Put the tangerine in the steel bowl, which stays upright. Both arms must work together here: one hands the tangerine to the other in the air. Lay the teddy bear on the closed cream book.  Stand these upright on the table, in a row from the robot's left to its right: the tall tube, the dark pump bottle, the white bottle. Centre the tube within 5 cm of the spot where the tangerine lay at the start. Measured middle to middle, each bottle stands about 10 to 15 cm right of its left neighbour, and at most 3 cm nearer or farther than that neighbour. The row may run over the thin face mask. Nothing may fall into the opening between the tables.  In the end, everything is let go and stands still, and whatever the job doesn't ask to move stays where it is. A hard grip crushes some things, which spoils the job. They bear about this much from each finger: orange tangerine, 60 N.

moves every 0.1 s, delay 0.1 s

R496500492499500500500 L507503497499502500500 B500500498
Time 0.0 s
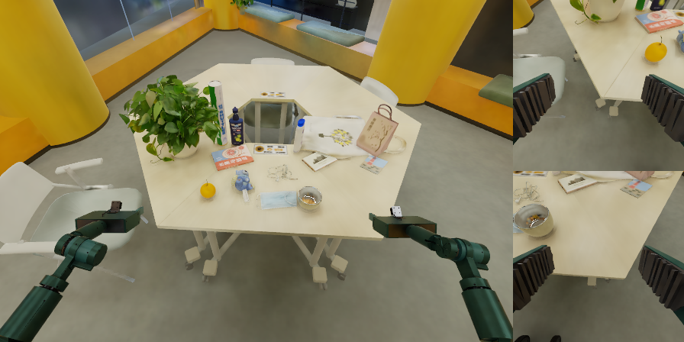C547 R615693377501568574600499500080e617642250 L382688380500564577600500501080e380641252 E500547

R491503483496500501500 L510506494497504502500
R483504467493500501500 L524512487495508503500
R476504455491501500500 L535517482493511504500
R471505444489501500500 L544522478491514504500
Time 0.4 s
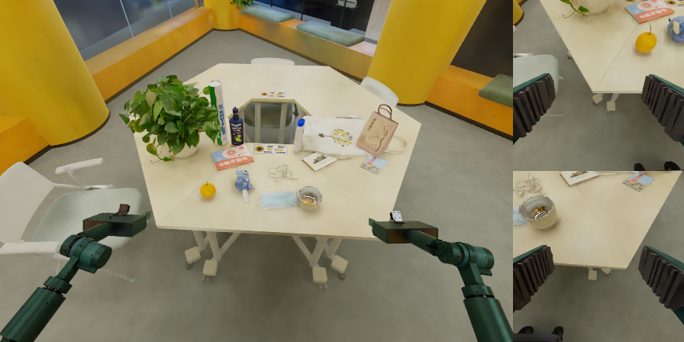C547 R611692368501572570600498500080e613642245 L391691376505568573600502492080e380641251 E500547

R468505440489500501500 L548523477490515504500
R468505439489500501500 L549523476490515505500
R468505439488501501500 L549523476490515505500
R467505438488501501500 L549523477490515504500
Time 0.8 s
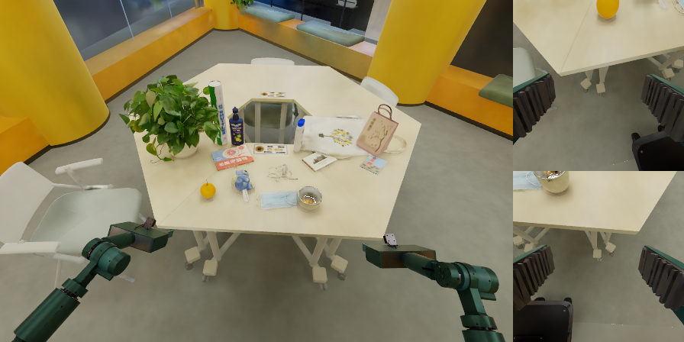C547 R598693343502582558600498500080e602641230 L413701365516579559595504469080e383641253 E500547

R467504438488500501500 L549523477490515504500
R468504439488500501500 L549523477491515504500
R468504439489501501500e491471467 L549523477491515504500
R469502443490501500500e500469471 L545519480491514504500
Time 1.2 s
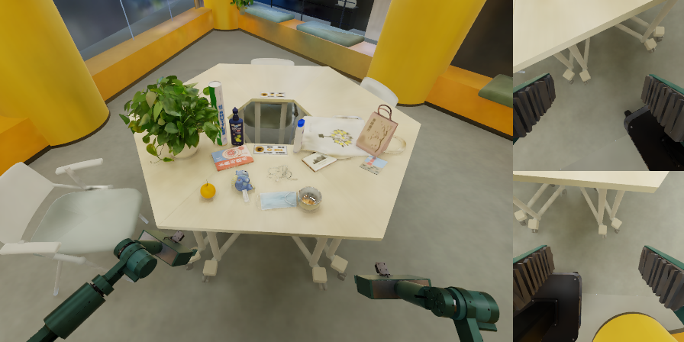C547 R585696318501590543600499500080e591635216 L436713354523588542585503448080e390640259 E500547

R473501447490500500500 L541516483492513504500
R480501462492500501500 L528511488495509503500
R487501475495500500500e510494494 L518507492497506501500
R492501488e514501500 L506504498498503501500
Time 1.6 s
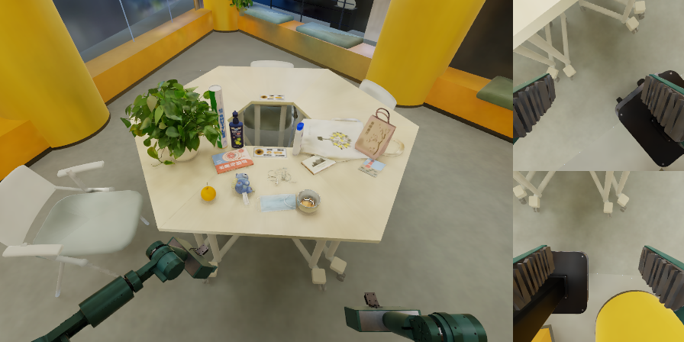C547 R577705296501595532600499500080e591633204 L455727344526592529575499434080e400642263 E500547

R498501496 L498501501
L496500502
L496500501
L496500501
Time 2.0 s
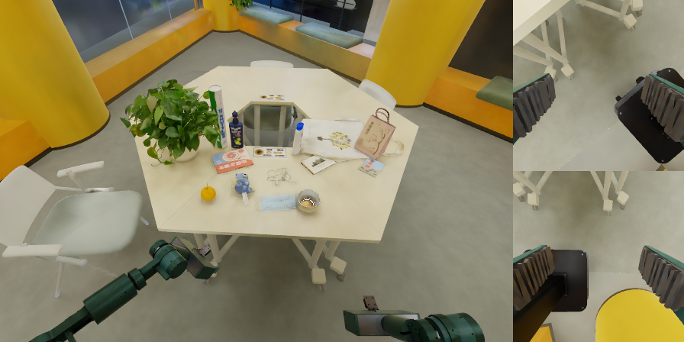C547 R576705295502595531600498500080e595633204 L455728344526593527574499433080e402642264 E500547

R498500499 L496500501
Re496498500 L497500501
Re494497499
Re493497498
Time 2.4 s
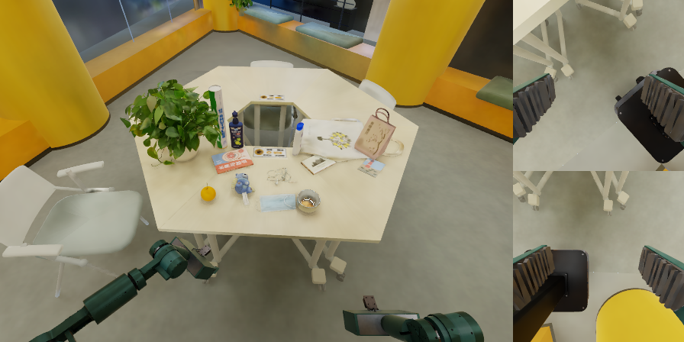C547 R576705295501595531600499500080e596634204 L455728344526593527574499433080e402642264 E500547

Re493497498
B505499502
B510498504
B515497505
B518496505
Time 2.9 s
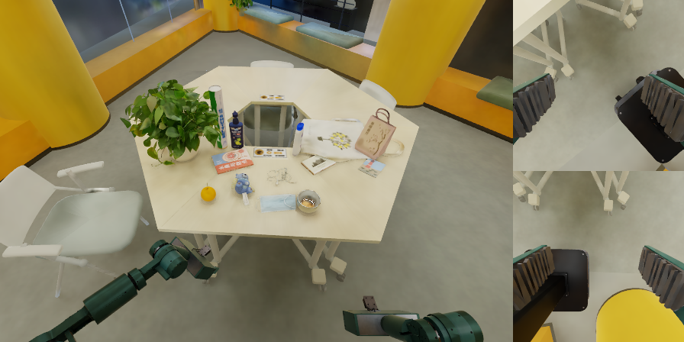C546 R576701301501595531600499501080e599631212 L455725349526593527575499434080e402639269 E500547

B519496506
B519496506
B519496506
B519496507
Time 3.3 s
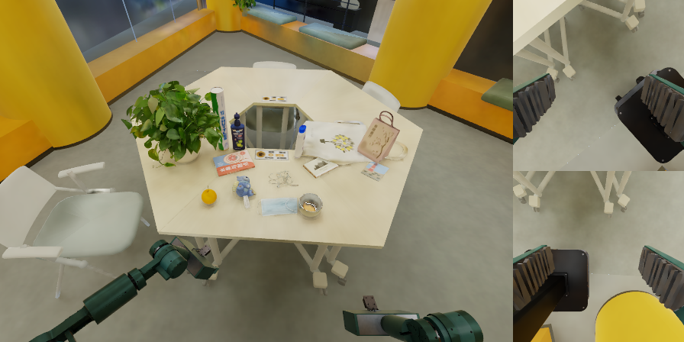C546 R575701303501595531600499501080e598630213 L454724350526593528575499434080e401638270 E500547

B519496507
B519495507
B519495506
B519495506
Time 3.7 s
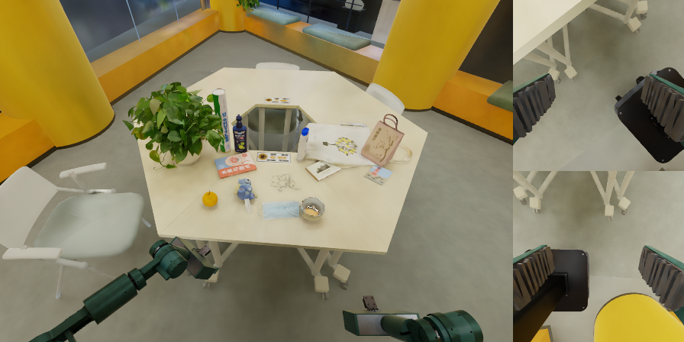C547 R576703294501595531600499499080e598632204 L456726344526593527574499432080e402640264 E500547

B519495506
B519496506
B519496507
B519496507
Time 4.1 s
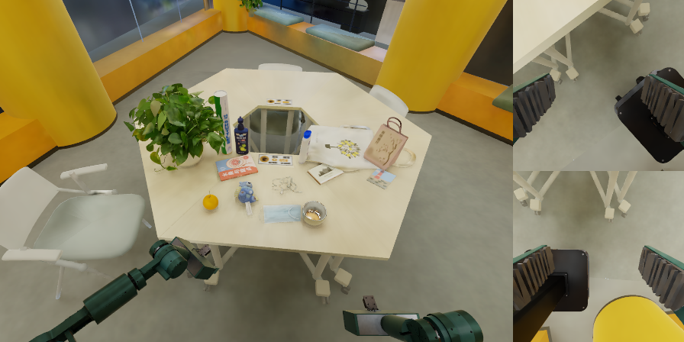C547 R579704291501595531600499500080e601634201 L458727340526593527574499433080e405641260 E500547

B519496507
B519495506
B519495506
B519495506
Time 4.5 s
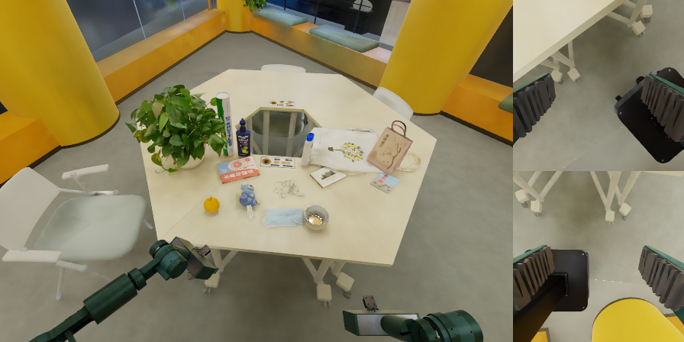C547 R577704295501595531600499500080e599634205 L457728344526593527574499433080e403642264 E500547

B519495507
B519496507
B519496506
B519496506
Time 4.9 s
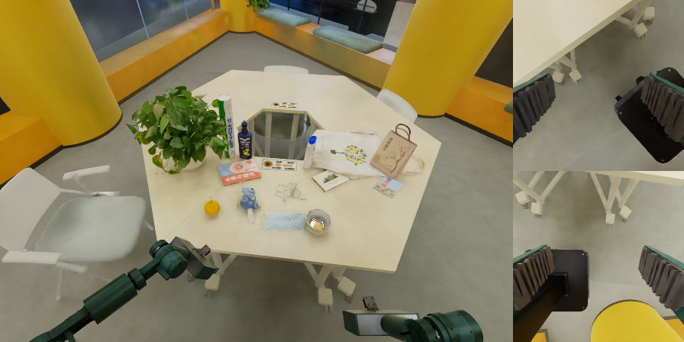C546 R577701297501595531600499500080e599630207 L456724346526593527574499433080e403638267 E500547

B519495506
B519495507
B519495507
B519495507
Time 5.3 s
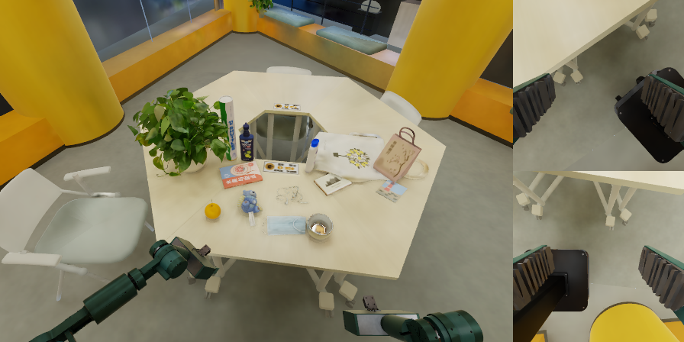C547 R581702295501595531600499501080e603631206 L460725344526593527575499433080e407639263 E500547

B519496506
B519496506
B519496506
B519495507
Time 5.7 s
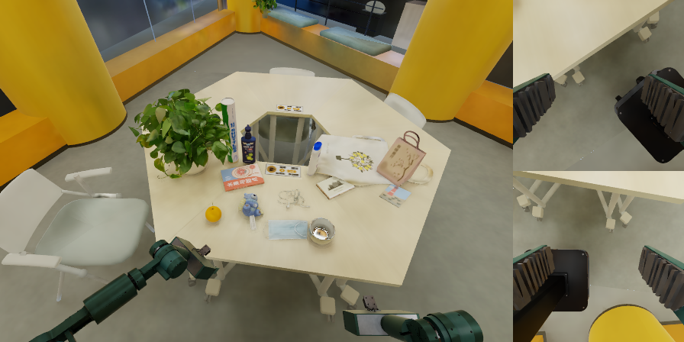C546 R575704298501595531600499500080e597634208 L455727348526593527574499433080e401641268 E500547

B519495507
B519495506
B519495506
B518495506
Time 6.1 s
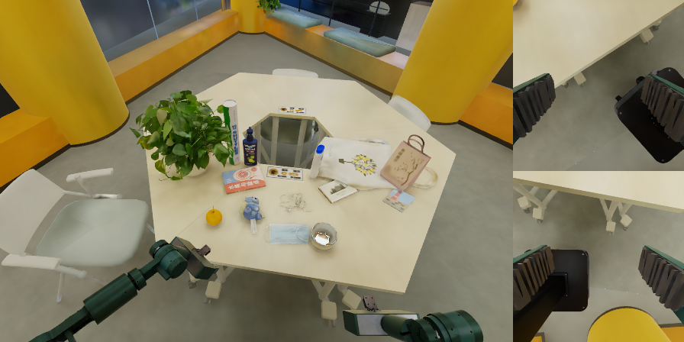C546 R576702293501595531600499501080e599632204 L455726341526593527575499434080e402640261 E500547

B518496507
B518496507
B519496507
B519495507
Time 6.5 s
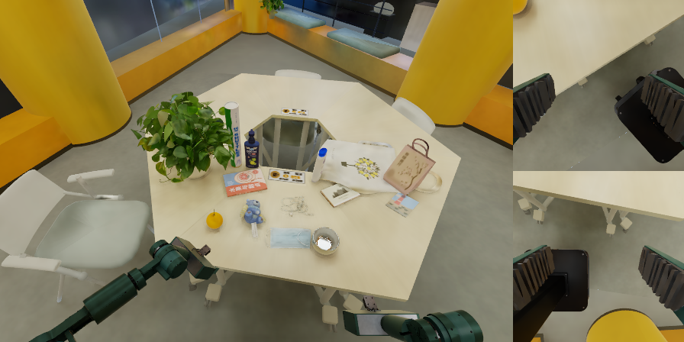C547 R577702295501595531600499500080e599631206 L456725345526593527574499433080e403639265 E500547

B519495506
B519495506
B519495506
B519495506
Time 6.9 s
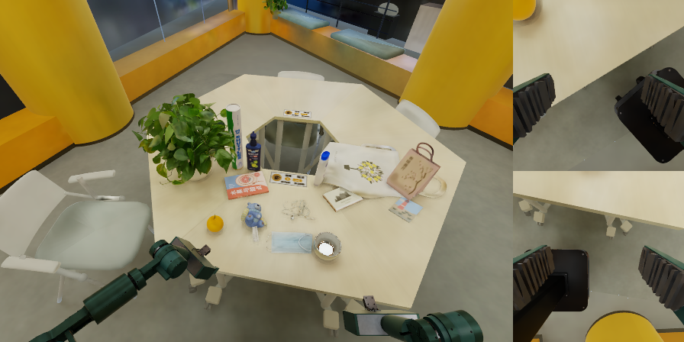C547 R573702296501595531600499500080e596632207 L453725346526593527574499433080e399639266 E500547

B519496507
B519496507
B519496507
B519495507
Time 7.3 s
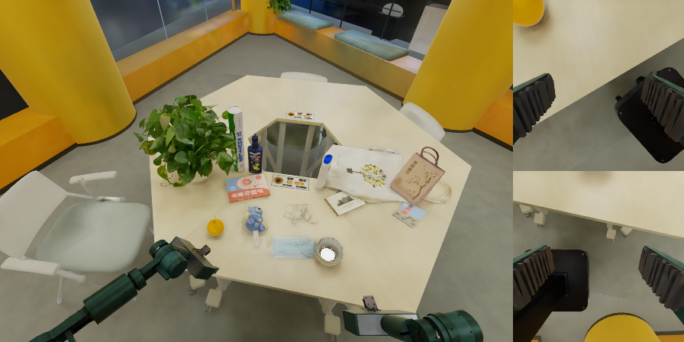C547 R572705293501595531600499500080e594635203 L451729342526593527574499433080e398642262 E500547

B519495506
B519495506
B519495506
B519495506
